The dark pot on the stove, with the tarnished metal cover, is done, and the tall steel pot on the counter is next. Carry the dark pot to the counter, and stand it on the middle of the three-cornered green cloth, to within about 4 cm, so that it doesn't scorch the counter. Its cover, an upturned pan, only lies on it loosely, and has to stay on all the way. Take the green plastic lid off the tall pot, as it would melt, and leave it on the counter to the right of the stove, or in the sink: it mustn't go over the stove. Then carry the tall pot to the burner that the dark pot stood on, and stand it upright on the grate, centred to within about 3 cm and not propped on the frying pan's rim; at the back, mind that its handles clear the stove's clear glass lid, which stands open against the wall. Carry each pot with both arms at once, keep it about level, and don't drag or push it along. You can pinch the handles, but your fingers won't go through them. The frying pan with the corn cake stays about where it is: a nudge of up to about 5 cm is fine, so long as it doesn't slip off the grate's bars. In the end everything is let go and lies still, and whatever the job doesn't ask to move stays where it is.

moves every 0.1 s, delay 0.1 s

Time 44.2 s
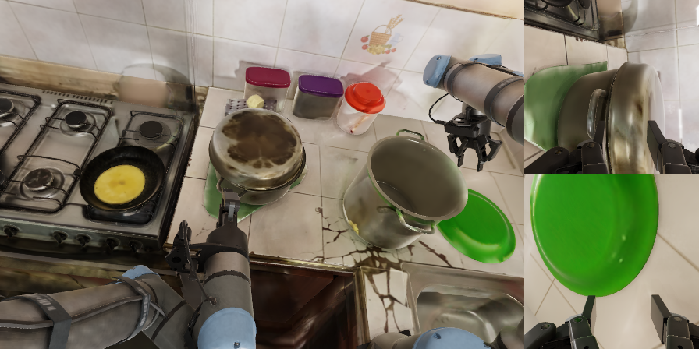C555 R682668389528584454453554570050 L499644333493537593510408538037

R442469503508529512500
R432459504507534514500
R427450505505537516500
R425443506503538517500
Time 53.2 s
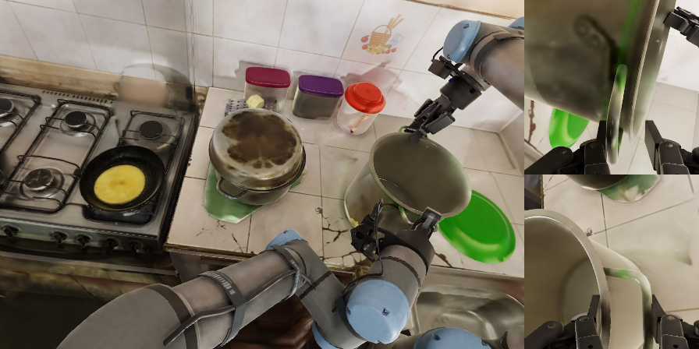C555 R616637386451582471519542589042 L606634324565533568508407537034

R500483500 L500480500
R500482500 L500480500
R500486500 L500483500
R500491500 L500488499
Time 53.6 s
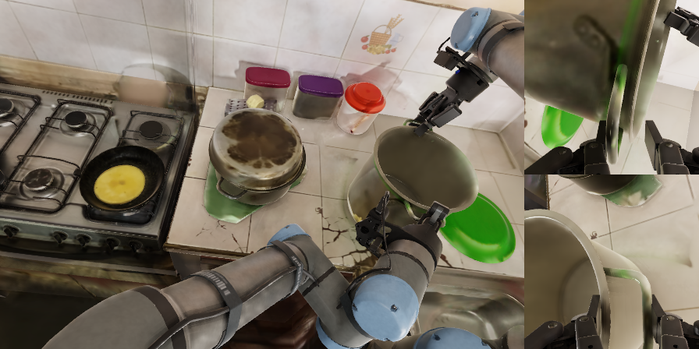C555 R616632386451582471519542589042 L606629324565533568508407537034

R500497500 L500494499
L500496500
L500496500
L500496500
L500497500
L500497500
L500498500
L500498500
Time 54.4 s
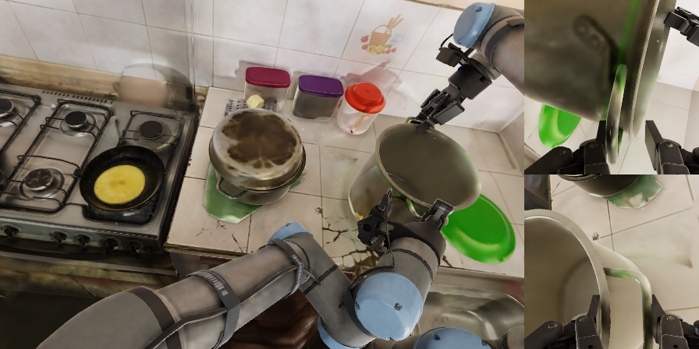C555 R616630386451582471519542589042 L606626324565533568508407537034

hold
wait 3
R499495501 L497494501
R498489502500501500490 L495489502
R497485503 L493485503500501500500
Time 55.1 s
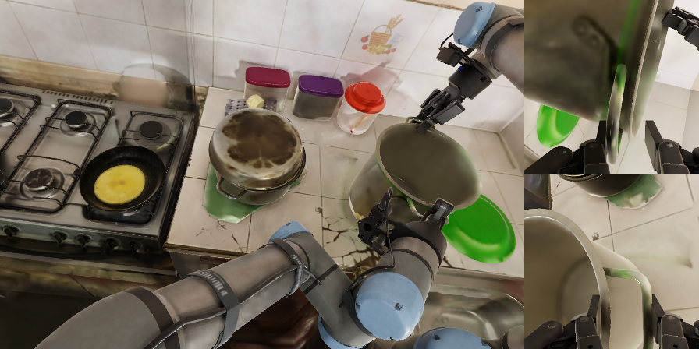C555 R616630386451582471519542589042 L606625324565532568508407536034

R497485503500502500490 L493488503
R496485503 L493488503
R497484503500502500490 L494488503499501501500
R496484503 L494488503
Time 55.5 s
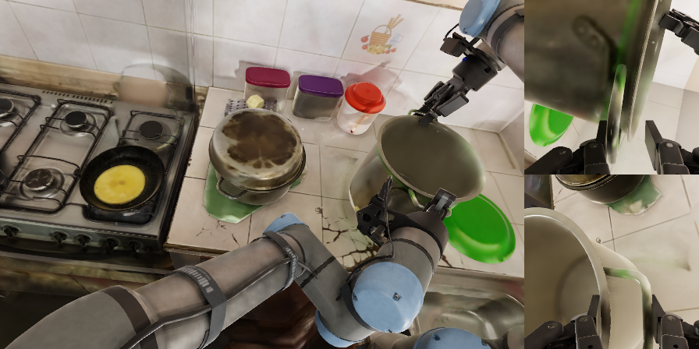C555 R614624387451582472520542588042 L604619326566532568508407536034

R497484503500502500490 L494488503
R497490501 L495493501
R497491502 L494494502
R495490502500502501490 L493494503500501501500
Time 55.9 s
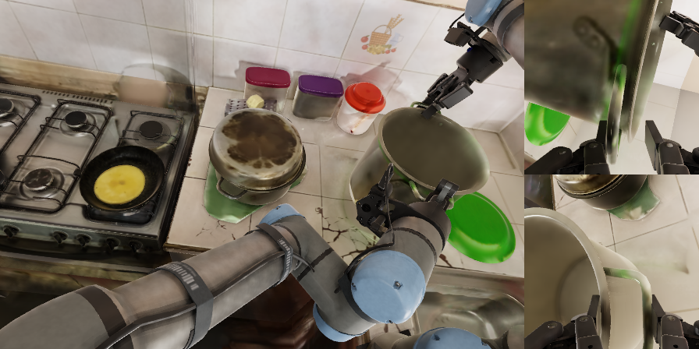C555 R613619388450582473522542588042 L602614327566532568508407536034

R495487504 L491491505
R495487504500503500490 L490491505500502502500
R495487503 L490491505
R494488503500502500490 L490491505
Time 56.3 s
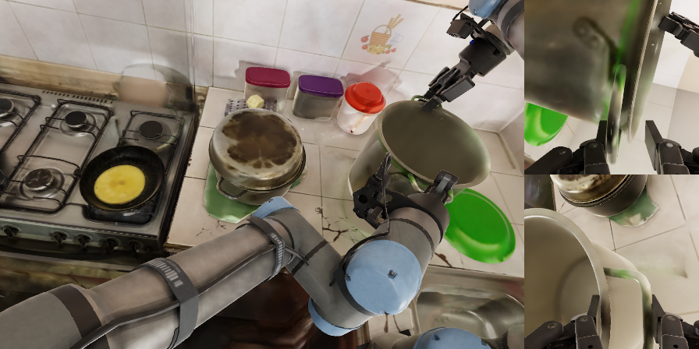C555 R612614389449582474524542587042 L599610328567532567509407536034

R494487503500502500490 L490490504
R494487504 L489490505
R496491502 L493495503
R496492503500501501490 L493496504499501501500
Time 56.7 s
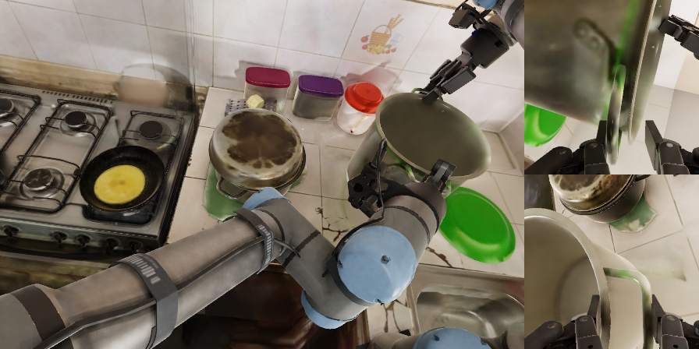C555 R610611390449582475526542587042 L595606329567533567510407536034

R496493503499502500490 L492496504
R494489504499503500490 L488493506500502501500
R494490504 L488494506
R493491504500503501490 L488494506
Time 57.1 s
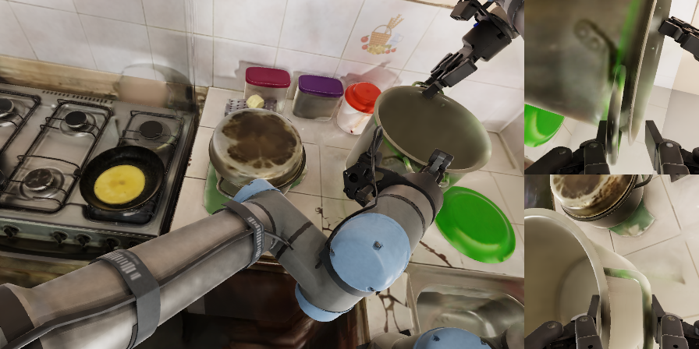C555 R608607391449582476528542586042 L592602331568533566511407535034

R493490504 L489494506499501502500
R493490504500503500490 L489494506
R493489503 L489492505
R495493502 L492496504
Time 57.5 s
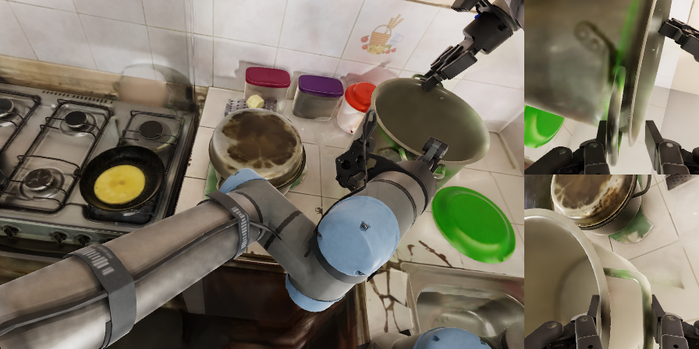C555 R606603393447582478530542586042 L589598333568534565512407535034

R495493502500502501490 L492497504
R495493503 L490497505500501501500
R492491504500503500490 L486495507
R492491504499502500490 L487495506
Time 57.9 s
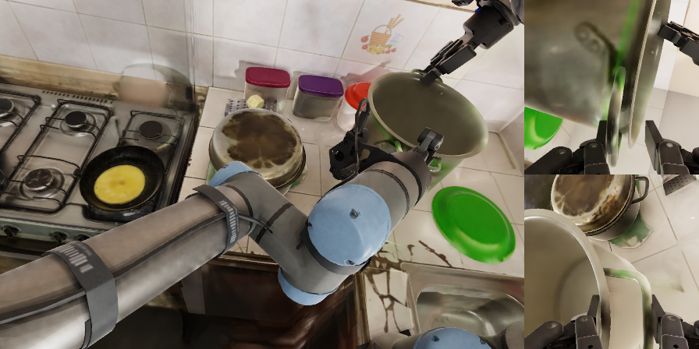C555 R604600394447582479532542585042 L585595334569534565513407535034

R492491504499503500490 L487495507499501501500
R492490504 L487494507
R492492504500503500490 L487496507
R491491504 L487496506500501501500
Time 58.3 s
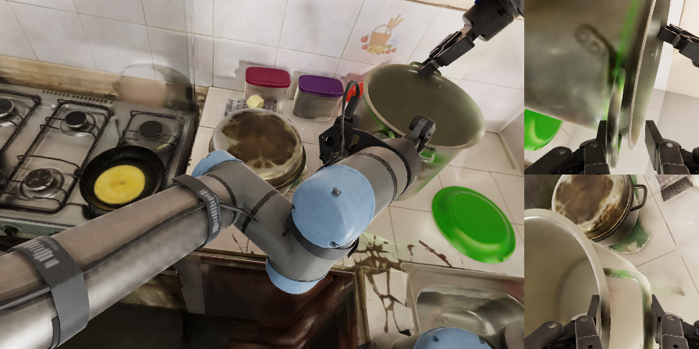C555 R601597395446582481534542584042 L580592337569534564514407534034

R495495503 L492499504
R493495503499501500490 L491498504
R493497503499502500490 L490499505499501501500
R490495504499503500490 L485498507
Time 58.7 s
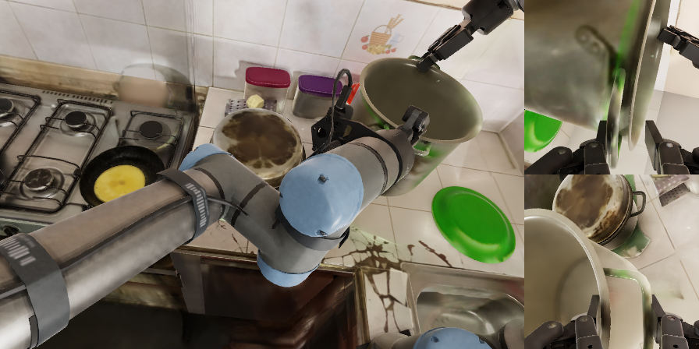C555 R599594397446582482536542583042 L577589338570534563515407534034

R490494504 L486498507
R490493504500502500490 L486497506500501501500
R490493505500502501490 L486497507
R491494504500503501490 L485498507
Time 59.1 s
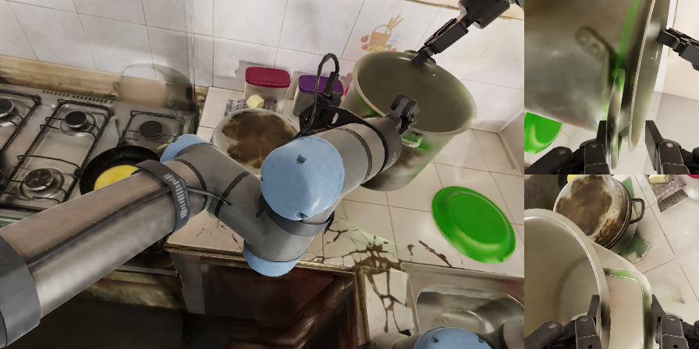C555 R596592398446582483538542582042 L572587340570534563516407533034

R491493504 L486497507499501501500
R494496503 L491501504
R493497503500502500490 L491501505
R492498503 L489502505500501500500
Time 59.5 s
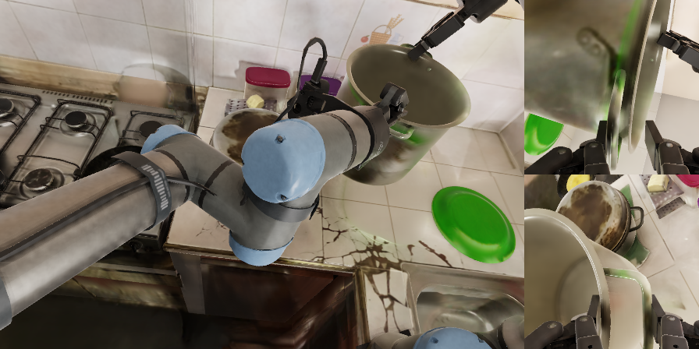C555 R593590399445582485540542581042 L568585342570535562517407533034

R489497505499503500490 L485500507
R489496504 L485499506500502501500
R489496505499503500490 L485500507
R489497505 L485501507
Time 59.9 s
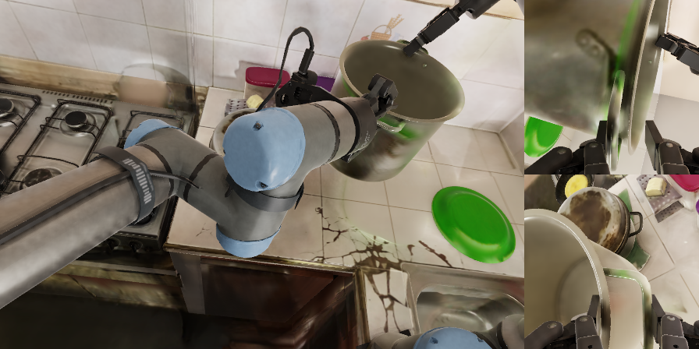C555 R590588401445582486542542580042 L563583345571534561517407532034

R489496505500503500490 L485501507
R489496504 L486500506499501501500
R493498503 L491502505
R493498503500501500490 L491502504
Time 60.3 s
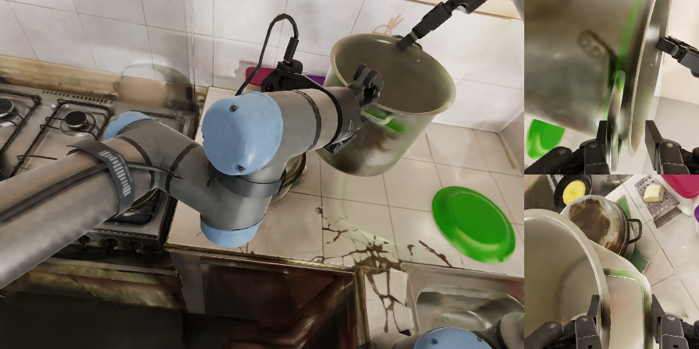C555 R586587402445582488545542579042 L558582347571535561518407532034

R491498503500502500490 L489502506500501500500
R488498504 L484501507
R488498504499502500490 L485501507
R488498504499502500490 L485500507499501501500
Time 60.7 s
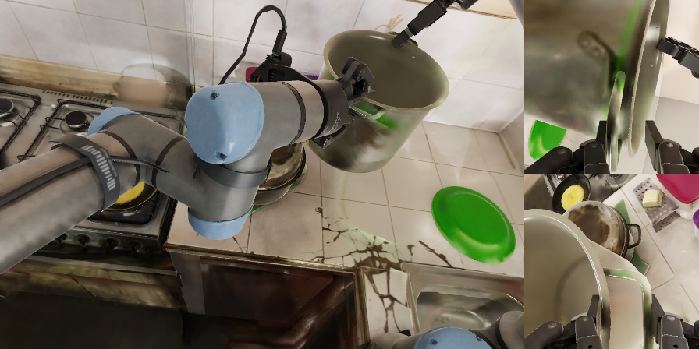C555 R583586403444582489546542578042 L553582349572535560518407532034

R489498505499503500490 L485501508
R489499505 L485502507499502501500
R489498504500502501490 L485501506
R492499503 L490502504
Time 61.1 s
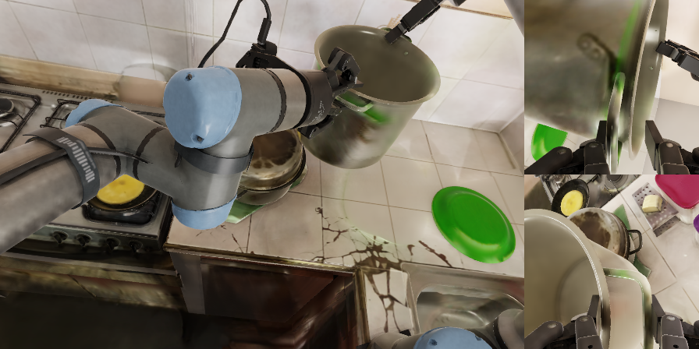C555 R579585405444582490548542577042 L548580351572535559519407531034

R492500503500502500490 L490503505
R492500503 L489503505500501501500
R488499504500502500490 L485503507
R488499504499502500490 L485502506
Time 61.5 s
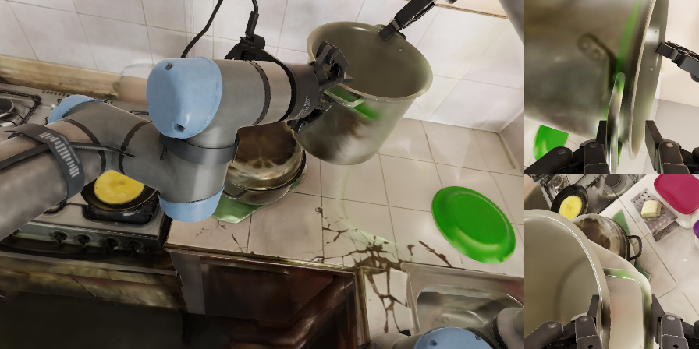C555 R577585406444582491550542576042 L544580353573535559520407531034

R488500505 L484503508
R488500504499502500490 L485503507499501501500
R488500505500502501490 L485504507
R488500505500503501490 L485503507
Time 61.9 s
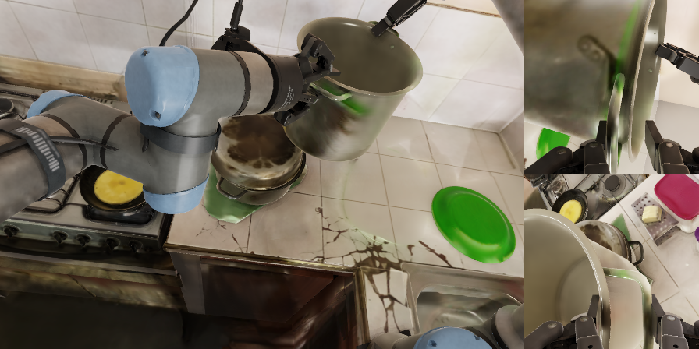C555 R573584407444582492551542575042 L539579355573535559521407530034

R492499503 L490503504
R492499502 L491503504499501500500
R491499503500501500490 L490503504499502501500
R488499504500502500490 L485503507
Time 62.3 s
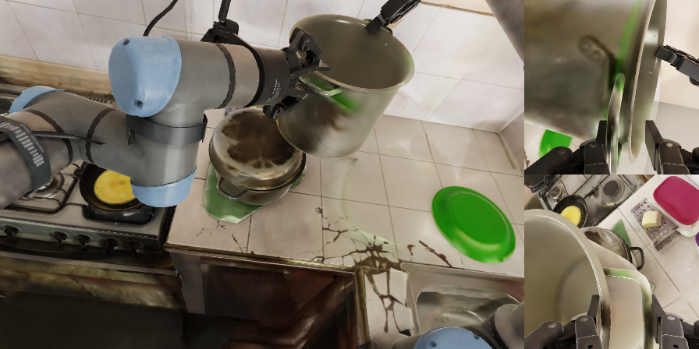C555 R569584409443582494553542574042 L534579357573536558521407530034

R488500505 L485504507
R489501504499503500490 L485503507500501500500
R488501504 L485503507
R488501504499503500490 L484503507
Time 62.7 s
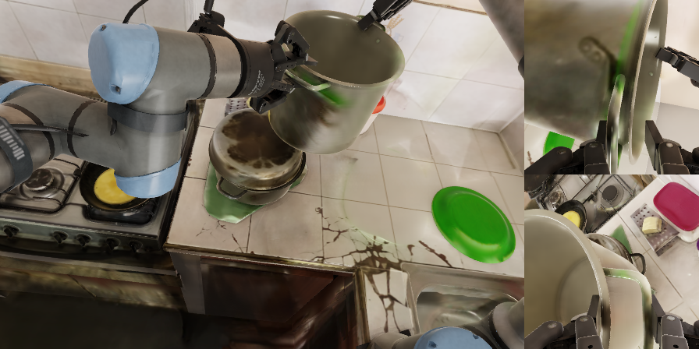C555 R565583410443582495555542572042 L529579360574536557523407529034

R488500505 L486503507499501501500
R492501503 L490504505
R492501503500501500490 L491504505
R491500503 L489503505499501500500
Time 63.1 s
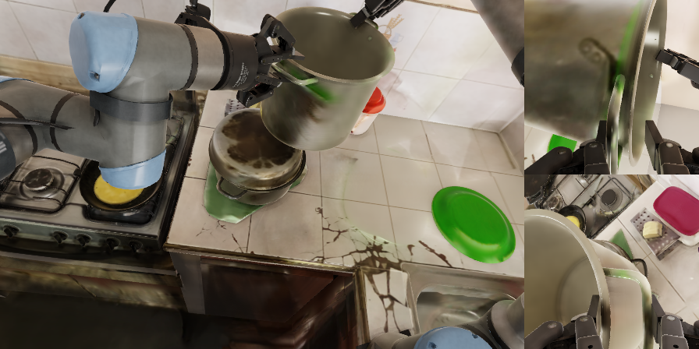C555 R562583412443582496556542571042 L524579362574536557524407529034

R488500504500502500490 L485503507
R488500504500502500490 L485502507500502500500
R488501505500503500490 L484503508
R488501505 L485503507
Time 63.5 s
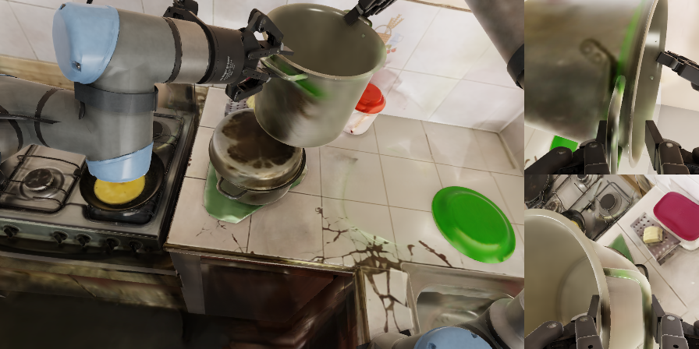C555 R558583413443582498558542570042 L519578364575536556524407528034

R488502505499502500490 L486503507
R488502504499502500490 L486503507499501501500
R492501503 L490503505
R492501503 L491503505
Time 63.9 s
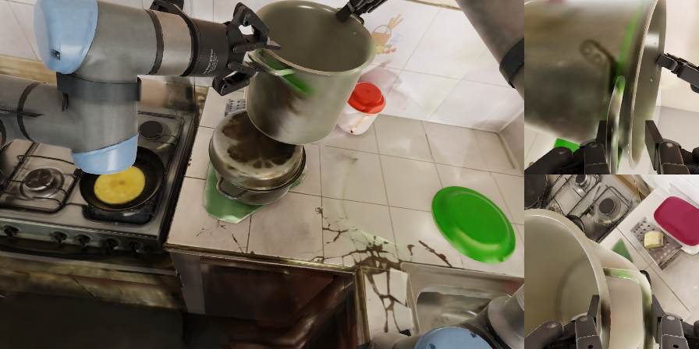C555 R554583414443582499560542568042 L514578366575536556524407528034

R491501503500502500490 L490503505500501500500
R487501505 L485503507
R487501504500503500490 L485503508
R488501504 L486503507499502500500
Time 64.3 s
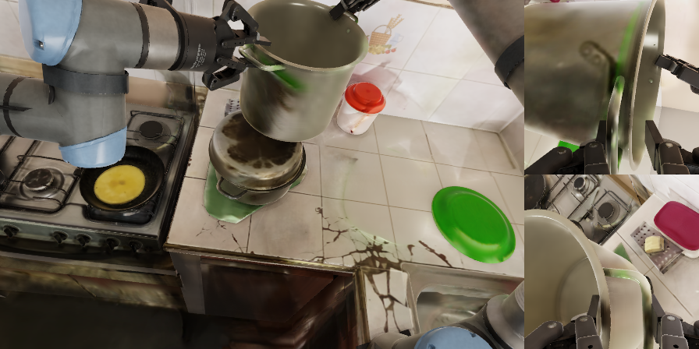C555 R550582415443582501561542567042 L510578369575536555525407527034

R488501504499502500490 L485503508
R488501504499502500490 L486504508
R488502505 L485504509
R492502504 L490505506
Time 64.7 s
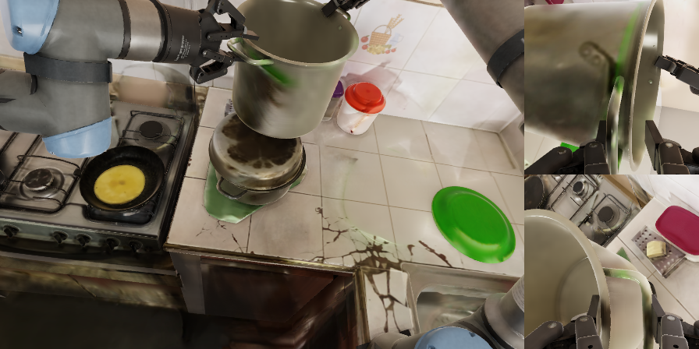C555 R546582417443582502563542565042 L504578371576536554526407526034

R491502503500501500490 L490505505499501500500
R491501504500502500490 L489505507
R488502505 L485505509
R488502504499502500490 L486505508499501500500
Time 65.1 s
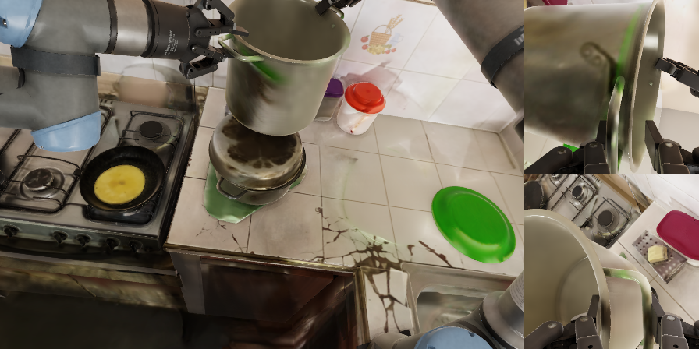C555 R543582418443582503564542564042 L500578373576537554526407526034

R487502504500502500490 L485505508499502500500
R487501504500503500490 L485505509
R487501505 L485505509500501500500
R488502504499502500490 L486504508
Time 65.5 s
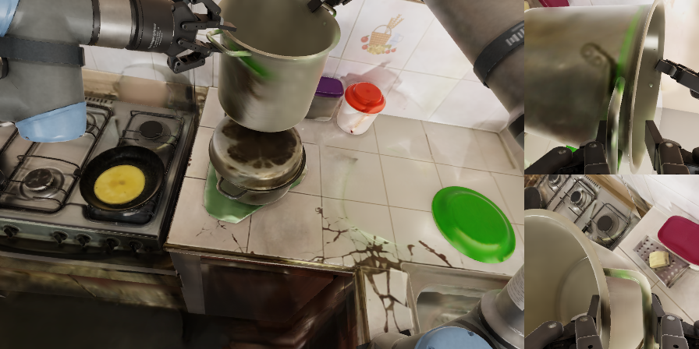C555 R539582419443582505566542563042 L495578375577537553527407525034

R491503503 L491504505
R492502503 L490505506499501500500
R490502503500502500490 L489505506
R487502504 L485505508499502501500
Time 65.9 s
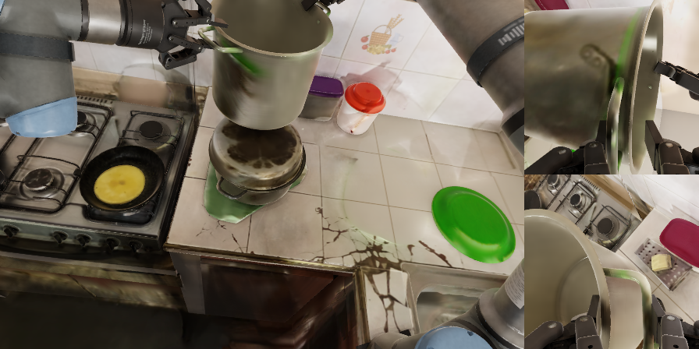C555 R536582420444582505567542561042 L491578378577536553528407524034

R487502504500503500490 L485505508
R488501504 L486504508
R487503505499502500490 L485505509
R487503505 L486505509499501500500
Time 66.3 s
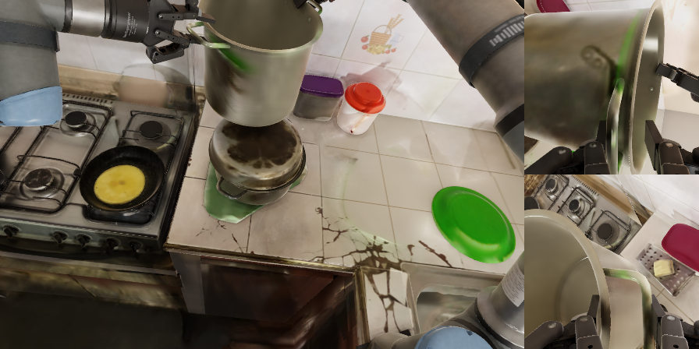C555 R532582422444582507569542559042 L485578380577537552529407524034

R487503505499502500490 L485505509
R491501503 L490505506
R491502502500502500490 L490505506500501499500
R491502503 L490505506
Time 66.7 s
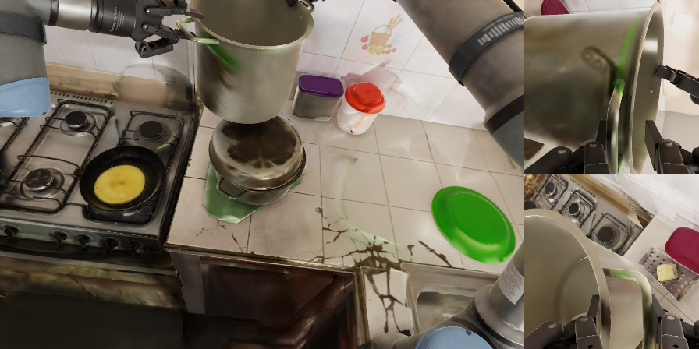C555 R528583423444582508570542558042 L481578383577537552529407523034

R487503504500502501490 L486506508
R487503504499502500490 L486505508499501500500
R487503504499503500490 L484506509
R487503504 L485506509499502500500
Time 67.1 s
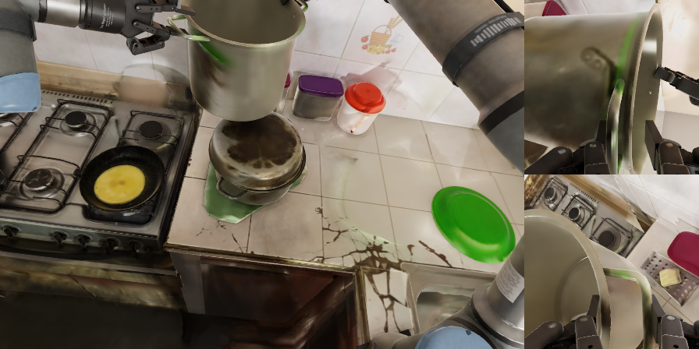C555 R525583424444582509571542556042 L477578385578537551529407522034

R487503504500502500490 L485505508
R487502505 L486505508
R491502503 L490505506
R491503503500501500490 L491505506499501500500
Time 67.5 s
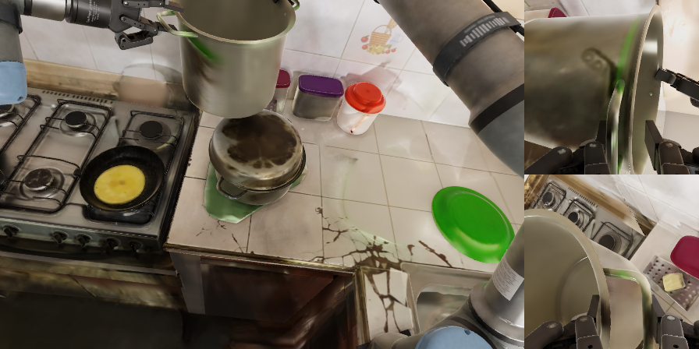C555 R520583425444582511573542554042 L471579388578537550530407522034

R490504503500502500490 L489506507
R487504504500503500490 L485506508
R487505504 L485506508500501500500
R487504504499502500490 L486505508
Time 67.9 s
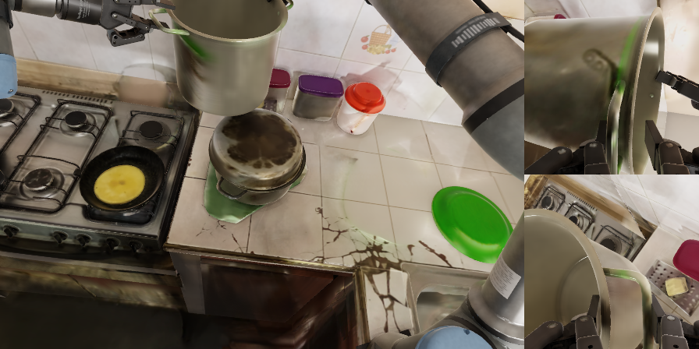C555 R516584426445582513574542553042 L466579390578538550531407522034

R487504505 L486505509
R487504504499502500490 L485506509499501499500
R487504504500502500490 L485506508
R491503502 L490506506
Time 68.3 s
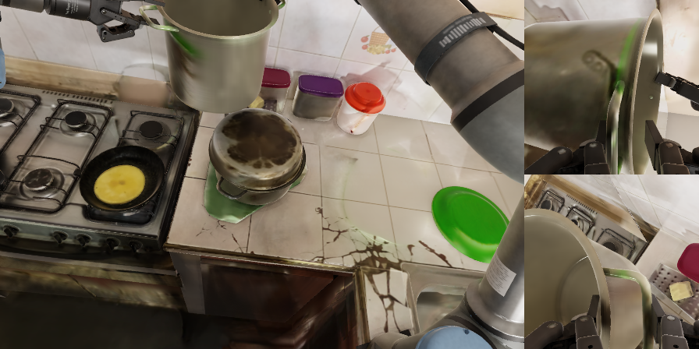C555 R512584428445582513575542551042 L461580392579537549531407520034

R491504503500502500490 L491506506499501500500
R491505503 L490507506
R487506504500502500490 L486508508500502500500
R487506504499502500490 L486508508
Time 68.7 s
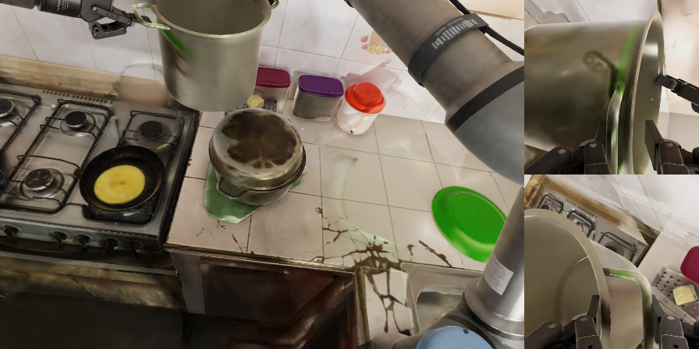C555 R510585429445582515576542549042 L458581394579538549532407520034

R487506504 L485508509
R487506504499502500490 L486508508
R487506504500502500490 L486508508499501499500
R487505504 L485508508
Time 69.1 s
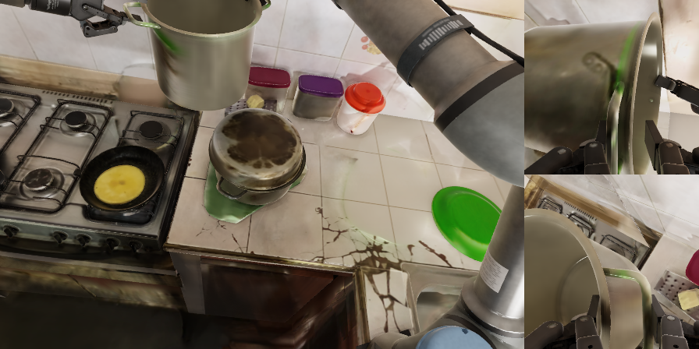C555 R505587430446582516577542547042 L452582397579538548532407519034

R491504503500502500490 L491506506
R492505502 L491507506499501500500
R491507502500502500490 L490509507
R488508503500502500490 L487510508500502500500
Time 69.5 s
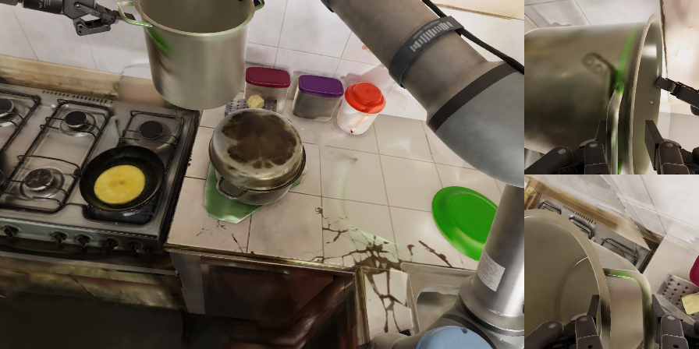C555 R502588431446582518579542546042 L448583399580538547533407519034

R487509503 L486511508
R487509503499502500490 L486510508
R487508503499502500490 L486510508
R487508503500502500490 L486510508500501499500
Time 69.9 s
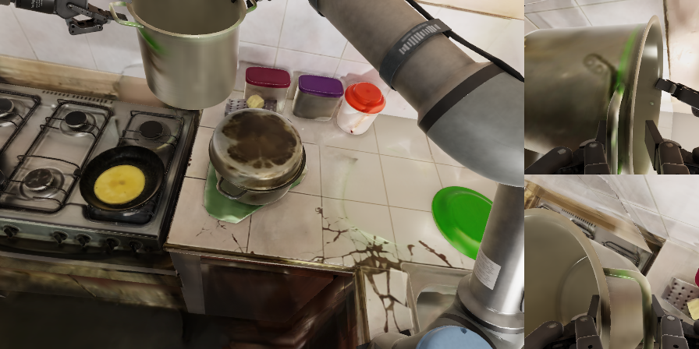C555 R498590432446582519579542544042 L444585401580538546534407517034

R488508503500502500490 L487510508
R488509503 L487511508
R488511503499502500490 L487513508499501500500
R488511503500502500490 L487513507
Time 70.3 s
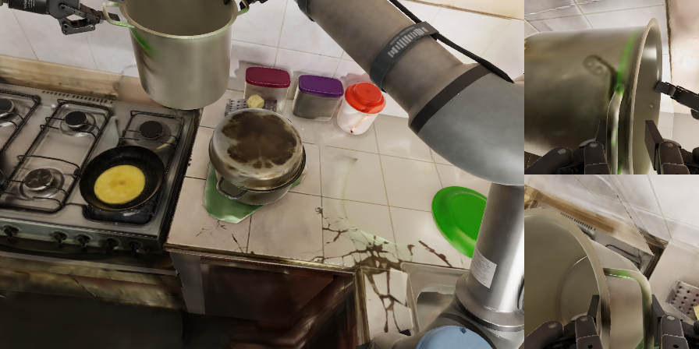C555 R494592433447582520581542542042 L439587404581537546534407516034

R488510503500503500490 L487512507
R488511502 L488513507499501499500
R489512503499502500490 L488513508
R489512503499502500490 L488513508
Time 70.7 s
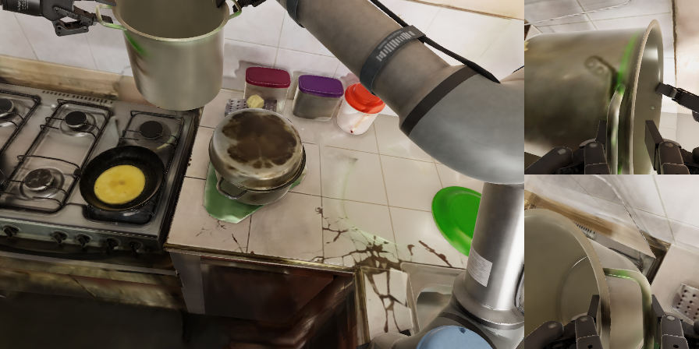C555 R490595434447582522582542539042 L434591407581538545534407516034

R488512502 L487513508500501499500
R491508501 L491509505
R492508501500501500490 L492510505
R492510501500502500490 L492511505
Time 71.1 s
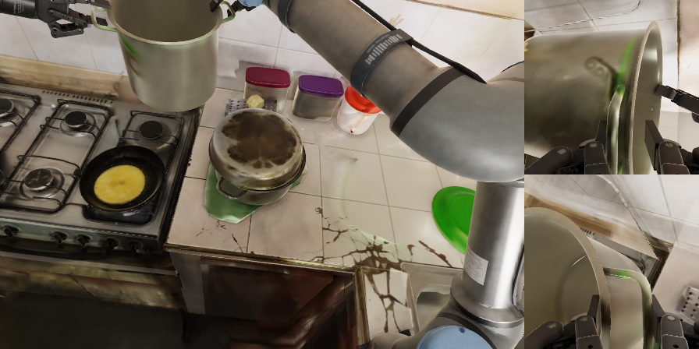C555 R487598435448582522583542538042 L430594409581537544535407515034

R489513502 L489514507499501500500
R489514502500503500490 L489515506
R489514502 L489515507500502500500
R489514501499503500490 L489515507
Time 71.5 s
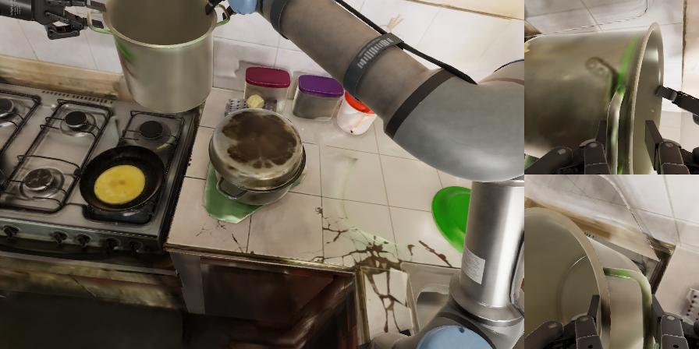C555 R483601435448582524583542536042 L426597411582538544535408514034

R490513502 L489514507
R489514501499502500490 L488514506
R493509501 L493511504
R493510501500502500490 L493512505499501499500
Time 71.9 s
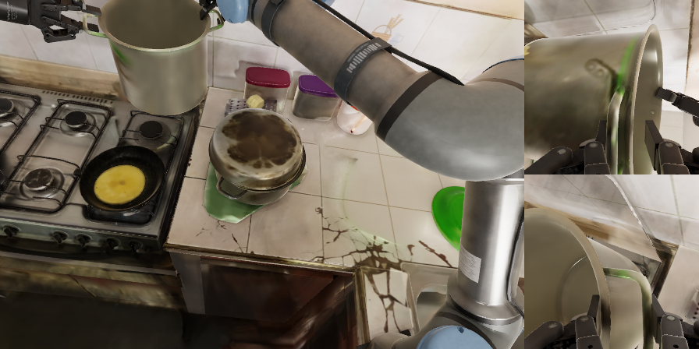C555 R480605436449582525584542533042 L422600413582538543536408513034

R493512501 L493513505
R490515501500502500490 L490516507
R490515501500502500490 L490516506500501499500
R490515501 L489516507
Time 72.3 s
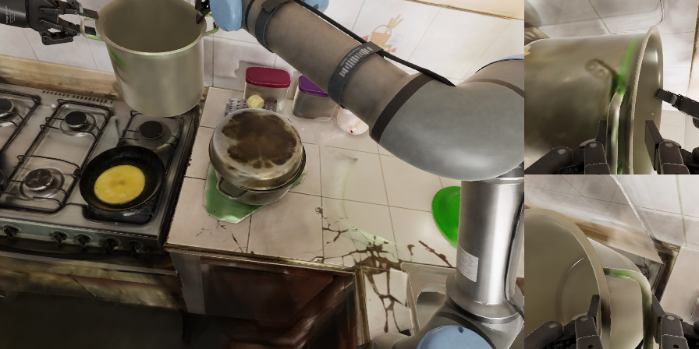C555 R478607436449582526585542532042 L420603414582538542536408513034

R490515501499502500490 L490516506
R490515501499502500490 L490516507
R490515501499503500490 L490516506500501499500
R493511501 L493512505
